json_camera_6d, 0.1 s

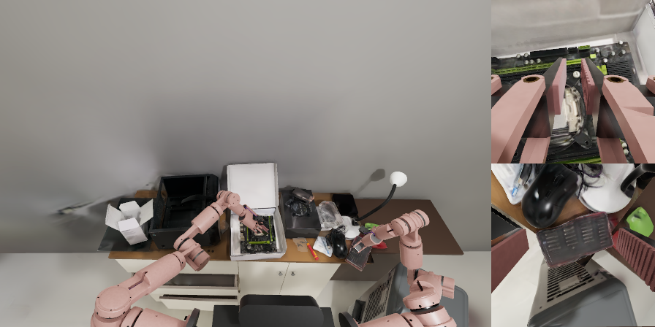R 529 359 1104, 3 44 90, 78 -57 25, 81. L 102 344 1224, 61 60 51, -12 71 -69, 14. Camera 1201, -1 -69 -72
{"right": {"position": [0.529, 0.359, 1.104], "rotation": [-0.624, -0.695, 0.357, 0.781, -0.571, 0.254], "gripper": 0.081}, "left": {"position": [0.102, 0.344, 1.224], "rotation": [0.780, -0.361, -0.511, -0.120, 0.715, -0.689], "gripper": 0.014}}

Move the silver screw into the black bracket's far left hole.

{"right": {"position": [0.528, 0.361, 1.104], "rotation": [-0.625, -0.694, 0.357, 0.780, -0.571, 0.254], "gripper": 0.081}, "left": {"position": [0.103, 0.346, 1.225], "rotation": [0.781, -0.357, -0.513, -0.124, 0.715, -0.688], "gripper": 0.014}}
